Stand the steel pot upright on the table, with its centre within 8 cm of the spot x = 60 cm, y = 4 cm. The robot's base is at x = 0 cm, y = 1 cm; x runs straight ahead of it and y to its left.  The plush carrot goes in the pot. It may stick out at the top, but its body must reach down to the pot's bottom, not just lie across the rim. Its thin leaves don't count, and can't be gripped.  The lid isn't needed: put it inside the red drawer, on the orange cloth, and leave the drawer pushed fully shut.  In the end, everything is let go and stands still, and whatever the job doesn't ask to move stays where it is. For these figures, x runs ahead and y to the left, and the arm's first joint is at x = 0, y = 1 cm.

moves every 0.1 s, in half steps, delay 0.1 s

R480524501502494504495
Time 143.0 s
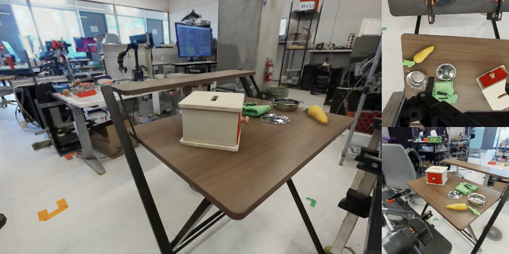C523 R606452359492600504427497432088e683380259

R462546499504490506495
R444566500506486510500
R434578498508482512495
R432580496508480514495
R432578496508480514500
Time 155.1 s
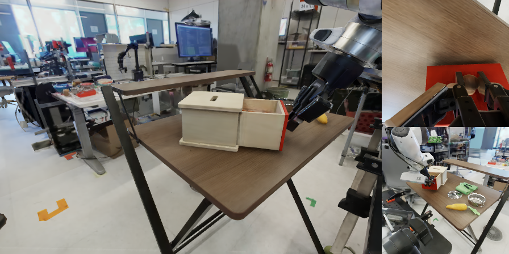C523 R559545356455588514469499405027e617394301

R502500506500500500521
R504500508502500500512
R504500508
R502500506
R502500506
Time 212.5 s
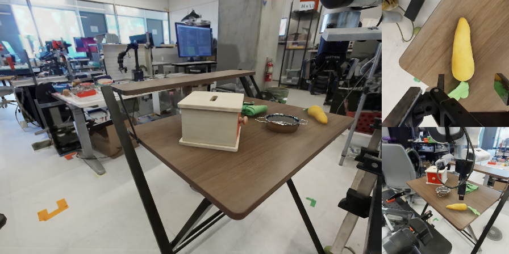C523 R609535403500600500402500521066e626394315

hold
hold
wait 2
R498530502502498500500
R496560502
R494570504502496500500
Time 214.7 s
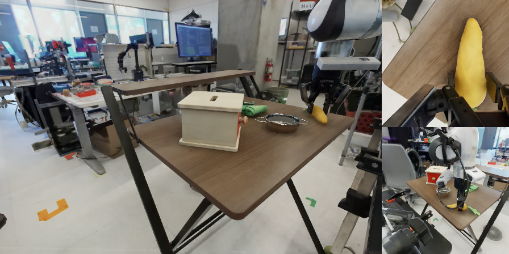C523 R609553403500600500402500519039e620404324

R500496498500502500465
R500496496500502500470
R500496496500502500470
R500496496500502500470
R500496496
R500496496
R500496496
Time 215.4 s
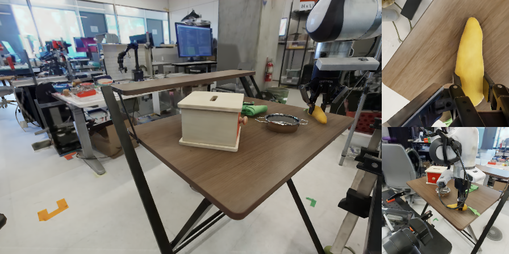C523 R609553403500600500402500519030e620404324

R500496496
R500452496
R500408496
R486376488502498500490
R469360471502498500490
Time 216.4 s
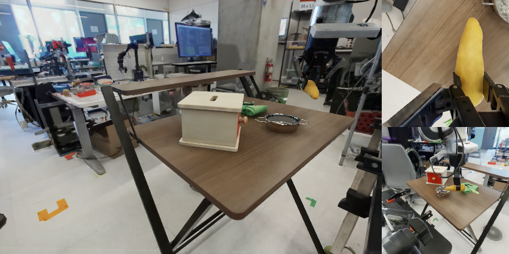C523 R595531400501599512402498520030e623392308

R431496464528500491490
R431496472528500491490
R437498480528500489490
R446498488526498489490
R456500495524498489490
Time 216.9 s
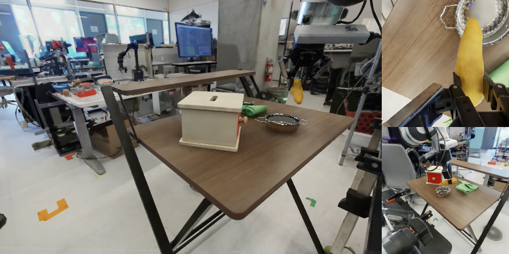C523 R579529392503596527402498521030e616393297

R474500503518498491490
R484508508516498492490
R490512512514498492490
R490514514512498492490
R490514514512498494490
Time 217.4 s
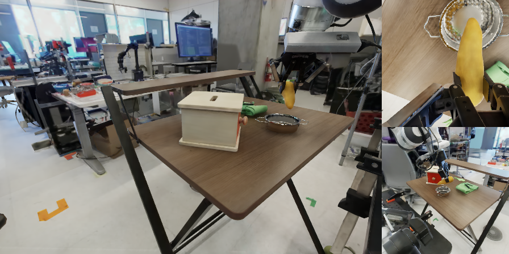C523 R573531389505594534402498521030e610396290

R486512514510496494490
R486512512510496494490
R484512510510496494490
R484512510508498494490
R486508512508498496490
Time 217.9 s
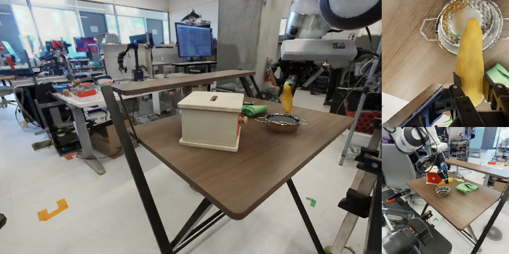C523 R571533389506593537402498521030e607399289

R490504514506498496490
R492502514506496496490
R494500512504496496490
R494500512504496496490
R494500512504496496490
R496500510
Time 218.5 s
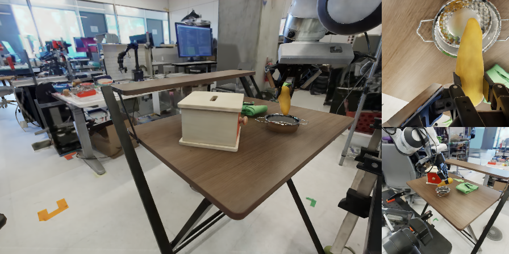C523 R570534389507592539402499521030e605400288

R498500508
R500500506
R502498504
hold
hold
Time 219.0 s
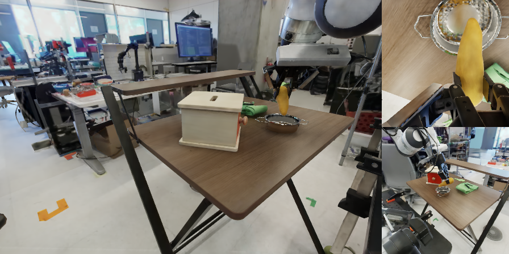C523 R569534390508591540402500519030e604402288

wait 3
R500528494
R500554490
R500564490
R500566494
R500552502
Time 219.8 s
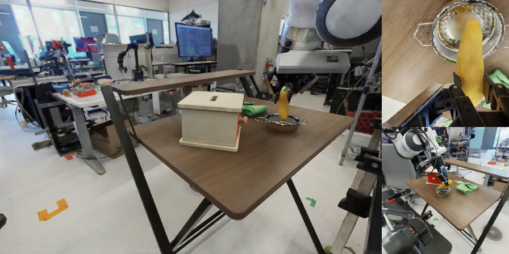C523 R570539389509591541402501519030e602404288

R496538504
R492524506
R492516504498502506490
R492510504498502506490
R492510502498502504490
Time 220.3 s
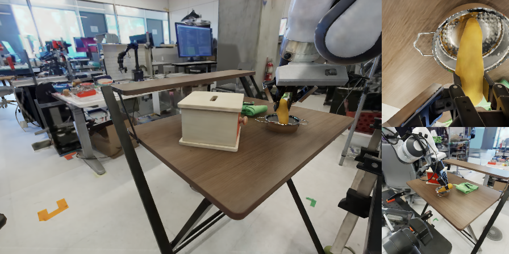C523 R570544389509591541402502518030e599407290

R494508502
R494508500
R496508500498502504530
R498506502498500502530
R498504502498498500530
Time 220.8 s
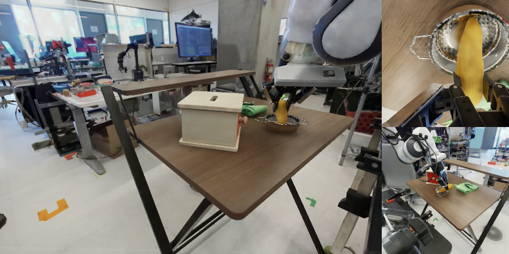C523 R570545389508591541402500520033e599408290

R500500502498498500522
R500498500500498500514
R500498498500498500505
hold
hold
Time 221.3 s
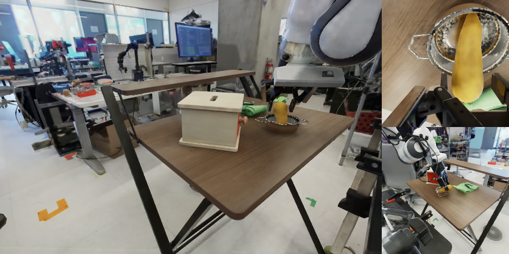C523 R569545389508591540402500520059e599408291

hold
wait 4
R500476488
R497452478
R497414468500502500513
R501384458498502498513
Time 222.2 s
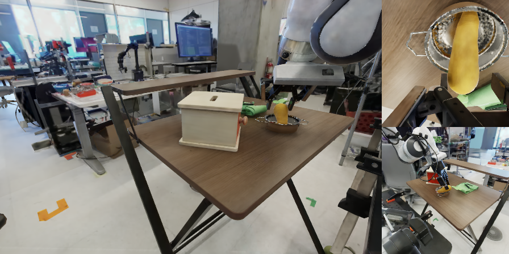C523 R568543390507591542402499518060e600406289

R504366450494504498527
R508358446492504498517
R515400454492506500516
R519444463492506500508
R521482473492506498500
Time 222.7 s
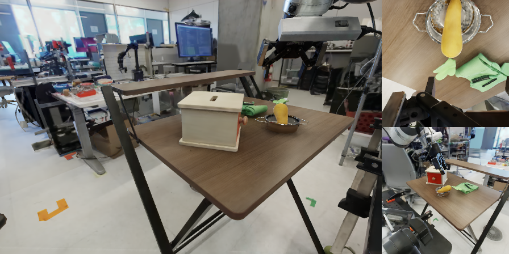C523 R565520385506590543402498517088e609396278

R522498485494506496500
R518498491496506496500
R514496494498504498500
R510494494
R506494494
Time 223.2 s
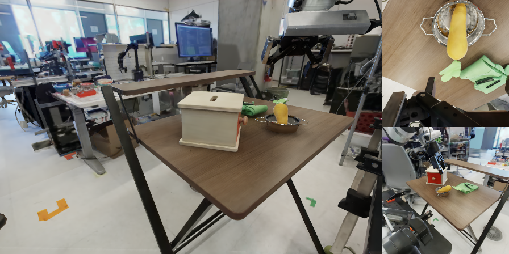C523 R568520383508591541402500519088e612394277

R502496494
R498496496
hold
hold
hold
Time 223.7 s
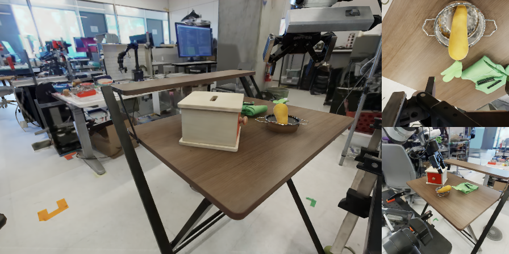C523 R568519382507591540402499519088e613392278

hold
hold
hold
hold
hold
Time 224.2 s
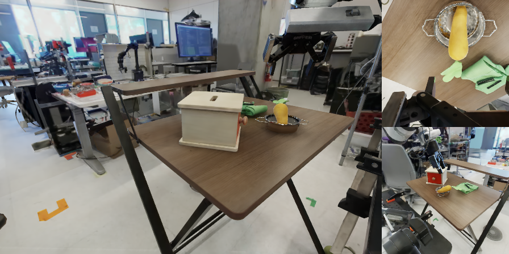C523 R568519382507591540402499519088e614392278

hold
hold
hold
hold
hold
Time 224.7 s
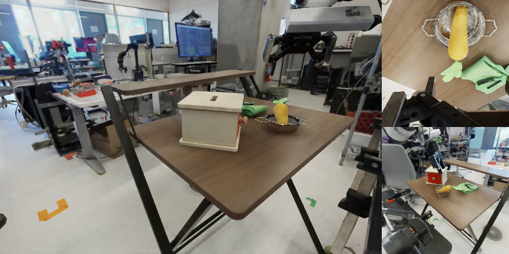C523 R568519382507591540402499519088e614392278

hold
hold
hold
hold
hold
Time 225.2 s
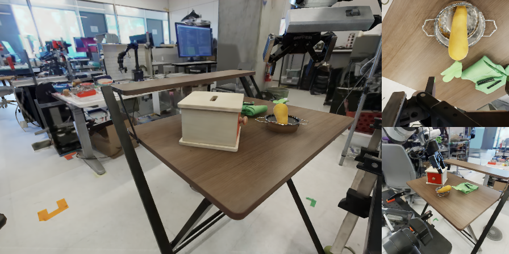C523 R568519382507591540402499519088e614392278

done
